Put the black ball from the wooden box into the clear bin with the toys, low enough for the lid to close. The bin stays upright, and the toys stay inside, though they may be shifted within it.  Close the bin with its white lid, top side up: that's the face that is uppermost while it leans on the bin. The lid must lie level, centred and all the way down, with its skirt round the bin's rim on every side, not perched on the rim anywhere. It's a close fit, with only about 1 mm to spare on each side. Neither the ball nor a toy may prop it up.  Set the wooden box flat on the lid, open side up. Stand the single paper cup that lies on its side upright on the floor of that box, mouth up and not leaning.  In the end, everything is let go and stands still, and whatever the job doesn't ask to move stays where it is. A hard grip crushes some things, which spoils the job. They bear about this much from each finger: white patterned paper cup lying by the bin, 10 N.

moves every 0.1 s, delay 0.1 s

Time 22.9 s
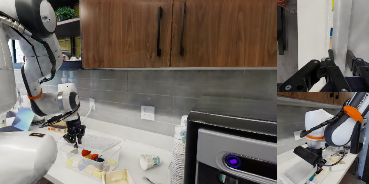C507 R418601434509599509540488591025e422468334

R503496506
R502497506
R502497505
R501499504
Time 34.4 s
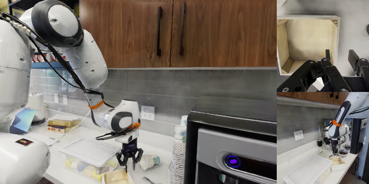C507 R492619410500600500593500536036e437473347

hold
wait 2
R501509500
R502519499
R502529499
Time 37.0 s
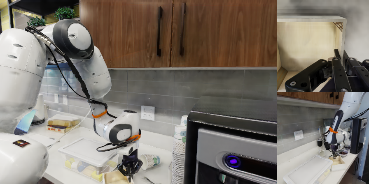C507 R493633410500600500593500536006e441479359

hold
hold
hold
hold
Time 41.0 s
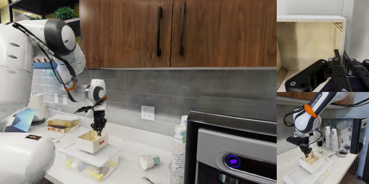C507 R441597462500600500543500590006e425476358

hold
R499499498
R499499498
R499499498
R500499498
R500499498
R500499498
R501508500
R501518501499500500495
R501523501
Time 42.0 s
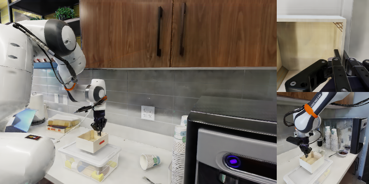C507 R441597462500600500543500590006e425476358

R501527502
R501521502
R501514502
R500507502
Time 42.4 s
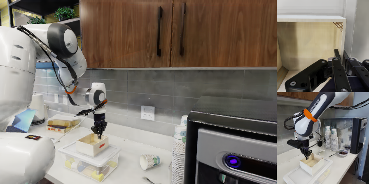C507 R441603463500600499543501590006e425478361

R500503502
R500502502500500500532
R500503501500500500532
R500503501500500500530
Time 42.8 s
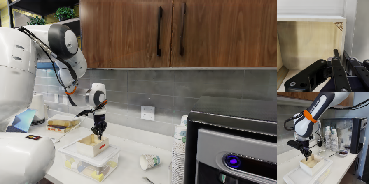C507 R441603463500600499543501590016e425478361

R500503501500500500521
R500503501500500500513
R500502500
hold
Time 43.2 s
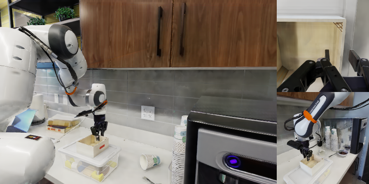C507 R441604463500600499543501590038e425478361

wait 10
R499487500
R498475501
R501464499500497500500
R505457495499494500500
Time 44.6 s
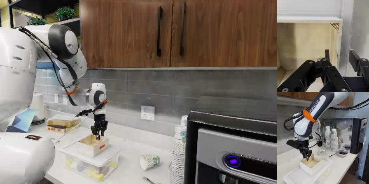C507 R441602464500600500543500590038e425478361

R527464491499487501500
R548475488499482502500
R570490485499478502500
R582500484498476503500
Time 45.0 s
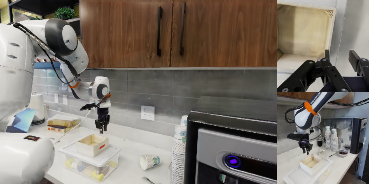C507 R448593465499600502530498595038e427476357

R586508485498475503540
R586513489498475504540
R584520492497475504540
R583524495497476503539
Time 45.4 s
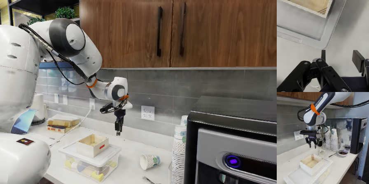C507 R475594460496600503506498600054e435478358

R583528496497476503530
R583531497497475503522
R581534497496475504513
R580538498496475504505
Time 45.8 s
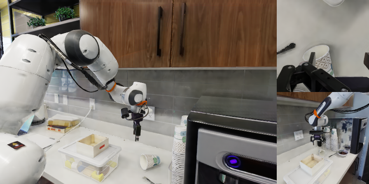C507 R501601457493600501482498598086e445485365

R568542500496477504500
R557545502497478504500
R533543504497483503500
R515539505497487503500
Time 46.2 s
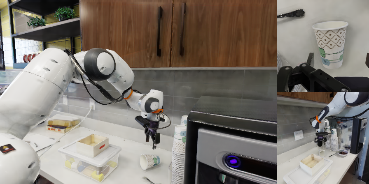C507 R524615454491600497458499591089e457497372

R502525506497492502500
R498512505498496501500
R498502503
R499498501
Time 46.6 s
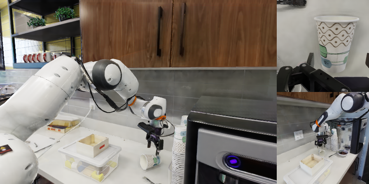C507 R524622456489599496453499588089e461504375

R500497499
R499498498
R499499498
R499500498
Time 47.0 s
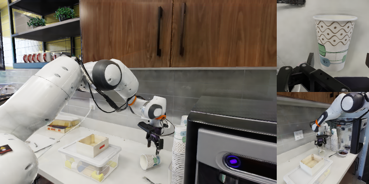C507 R524621456489599496453499588089e461504375

hold
hold
hold
hold
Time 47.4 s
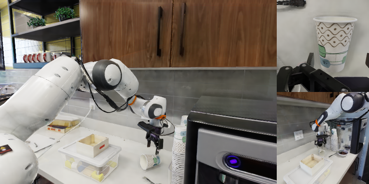C507 R524621456489599495452499588089e461504376

hold
R502500499
R502500499
hold
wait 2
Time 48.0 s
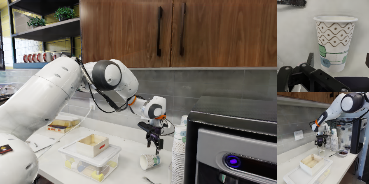C507 R524621456489599495452500588089e461504376

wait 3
R499509499
R499517498
R499526498
R499533499
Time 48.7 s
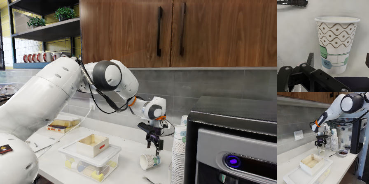C507 R524624455488599493452501588089e461505377

R500534501
R499532502
R499527503
R498522504
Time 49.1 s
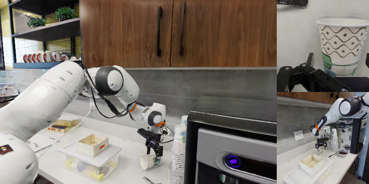C507 R524634453489599492452502588089e462509378

R498514505
R499507506503500500500
R499502506503500500500
R500500506503500500500
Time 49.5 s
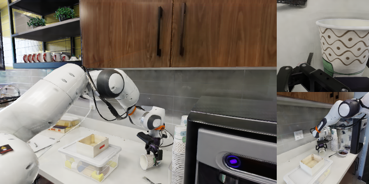C507 R523637453489599491452503588089e463511379

R500500506503500500500
R499501505503500500500
R499501504
R499501503
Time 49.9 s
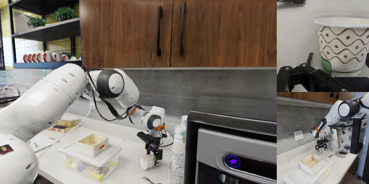C507 R524637454490599492452502588089e463511379

hold
hold
R499501499
R499500498
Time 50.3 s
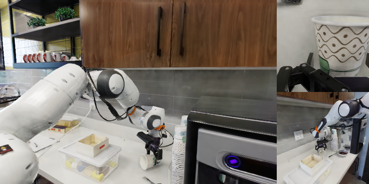C507 R524637455490599494452501588089e463511379

R498500498
R498500499
R498499499
R499498500
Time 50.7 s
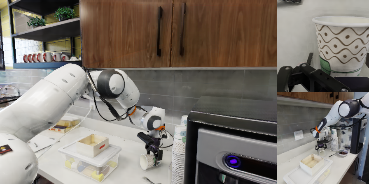C507 R523637455489599494452500588089e463511379

R499498499
R499498499
R492498495500500500493
R484498491500500500493
R479498488500500500495
R476496486
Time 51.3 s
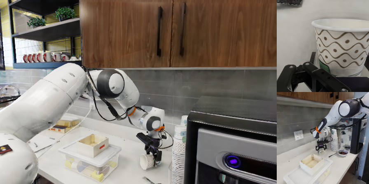C507 R522638454489599494452500588081e463510379

R476494486
R478492487
R481489488
R483487488
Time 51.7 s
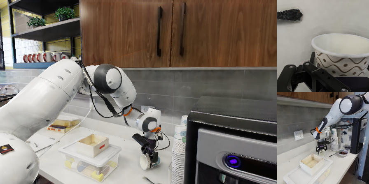C507 R515638451489599494451500587081e460505377

R485480490
R485474491
R483457488498503503500
R480443485496505505500
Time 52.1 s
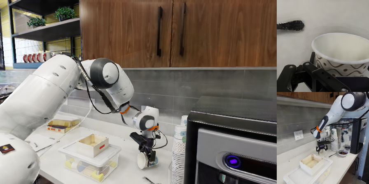C507 R512633449489599495451499587081e457500374

R470434473493507510500
R463430464491509513500
R455432457490510516500
R451436454490511517500
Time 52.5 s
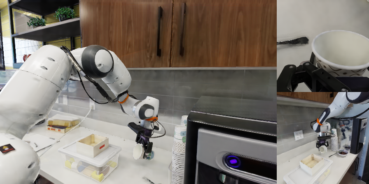C507 R503615442477597490455498589081e453491368

R447441456490512519500
R444443458490512519500
R441445464490513520500
R438445470489513521500
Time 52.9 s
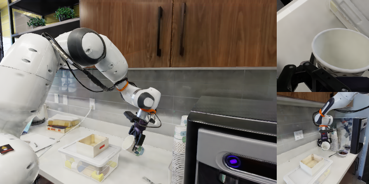C507 R487599431456589485463497593081e449482359

R434446479490513522500
R433448486490513522500
R432451496490513522500
R431453503490513523500
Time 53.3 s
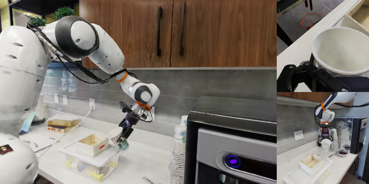C507 R466585428435575485473496596081e446478354

R432457513490512523500
R434460520491512523500
R437466529491512523500
R440471535491511523500
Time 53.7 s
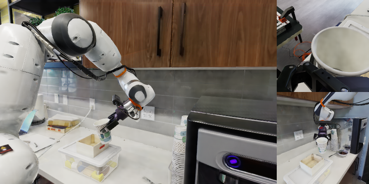C507 R445573434417556490485495599081e444477353

R448481539492510522500
R455491542492509521500
R471506533492507518500
R484517523493505515500
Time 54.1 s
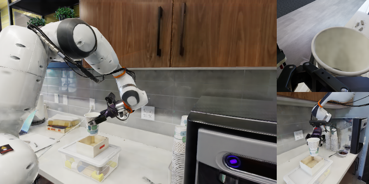C507 R430568444408539497495494600081e445479356

R496515514494503510500
R503509510495501506500
R505501507497500503500
R506496506497499501500
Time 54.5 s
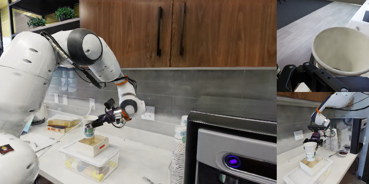C507 R427574447405530500499498600081e447482361

R506494505
R505495504497499501500
R505497502497499501500
R504500501497499501500
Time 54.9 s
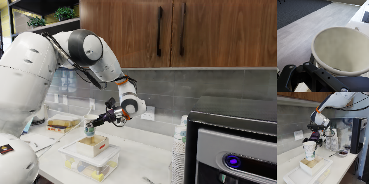C507 R427572449404530500499498600081e448483362

R503502500497499501500
R502502499
R501502499
R500501498
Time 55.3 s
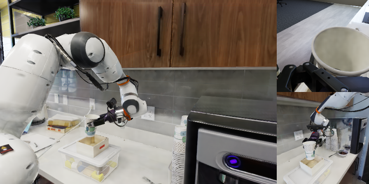C507 R428572449404528499499500600081e449484363

R500500498
R500500497
R499500498
R499499498
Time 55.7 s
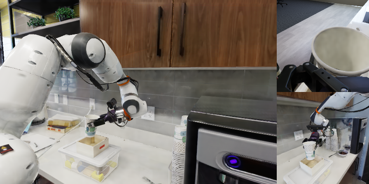C507 R428573449404528498498500600081e449485363

R499499498
R499499499
R499499499
R499510499500501497500
R498521498500501494500
R498535498501501492500
R497546498501501491500
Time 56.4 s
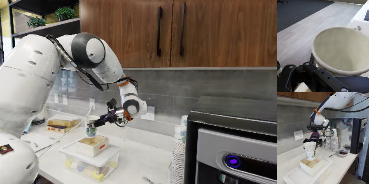C507 R429575448405531498498501600081e449485363

R497549499501501494500
R497549499502500496500
R499544500503500498500
R500540501503500499500
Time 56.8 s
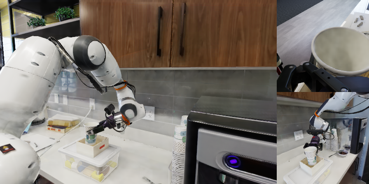C507 R428585448407536498498503600081e449486365

R501532501
R500526502503500499500
R501519503503500499500
R501513504503500499500
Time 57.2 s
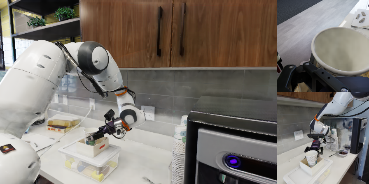C507 R428593447407536497498503600081e450489368

R501510504503500499507
R501509505503500498507
R501509505503500498505
R501509504503500499500
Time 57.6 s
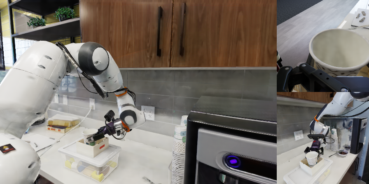C507 R428594447407536497498503600089e450490369

R500508503
R500506502
R500504502
R500501502
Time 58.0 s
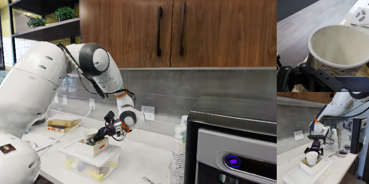C507 R428596448407537498498501600089e450490369

R500499502
R500498502
R500498501
hold
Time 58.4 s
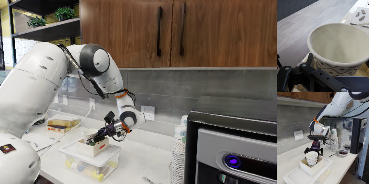C507 R428596448407537498498500600089e451491370

hold
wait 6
R507497495
R515495492
R529492493
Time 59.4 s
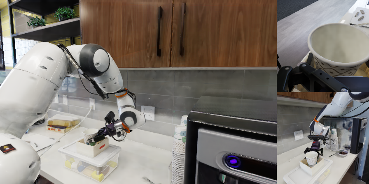C507 R429596448407537499499500600089e451491369

R539488495
R549483497
R555481497
R550482496
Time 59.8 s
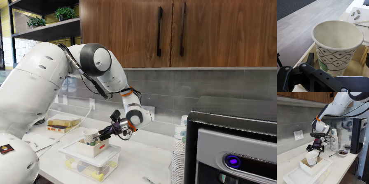C507 R441591448407536501501499600089e454491368

R543484497498497500500
R528491497497497499500
R515496497497497499500
R506500496497497499500
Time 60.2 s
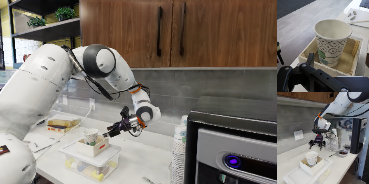C507 R450587448407536502501497600089e457492368

R503502495496497500500
R502502495496497500500
R503502495496497500500
R503501497497498500500
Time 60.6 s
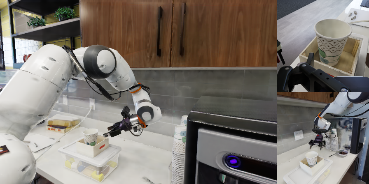C507 R451587448407537500500499600089e458493368

R502500498
hold
hold
hold
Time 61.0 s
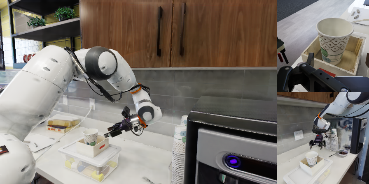C507 R451587447407537499499501600089e458494368

hold
hold
hold
hold
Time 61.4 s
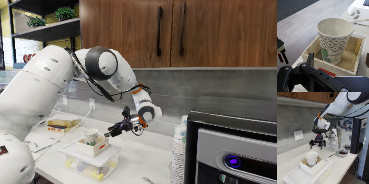C507 R452587447407536499499501600089e458494368

hold
hold
hold
hold
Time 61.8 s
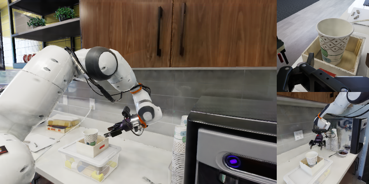C507 R452587447407536499499501600089e458494368

hold
hold
hold
hold
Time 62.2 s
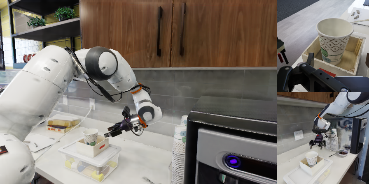C507 R452587447407536499499501600089e458494368

hold
hold
hold
hold
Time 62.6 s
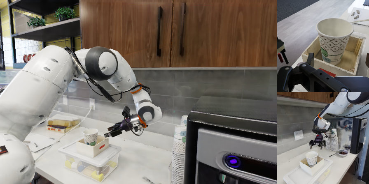C507 R452587447407536499499501600089e458494368

done
